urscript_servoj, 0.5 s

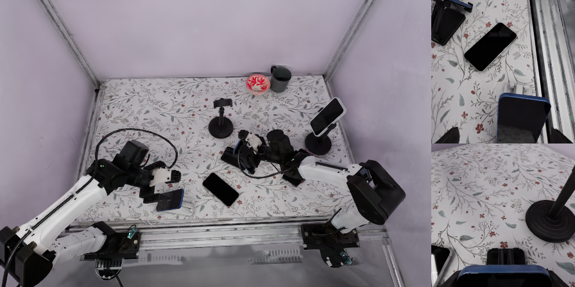R joints 39 94 44 19 -18 -10, 312 -85 112, 45 75 -49, 86 -52 -1, 71. L joints -36 67 53 -51 33 49, 155 173 164, -2 -65 -76, -100 5 -2, 84. Camera -107 32 971, 46 -3 -89, -4 -100 1
servoj([0.6724, 1.6333, 0.7616, 0.3279, -0.3216, -0.1707]) # right
rq_move(62) # right
servoj([-0.6277, 1.1630, 0.9186, -0.8868, 0.5673, 0.8523]) # left
rq_move(28) # left

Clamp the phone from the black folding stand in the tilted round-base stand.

servoj([0.6623, 1.5549, 0.7385, 0.3798, -0.3466, -0.1347]) # right
rq_move(173) # right
servoj([-0.4932, 1.3721, 1.0598, -0.7085, 0.7702, 0.6510]) # left
rq_move(97) # left
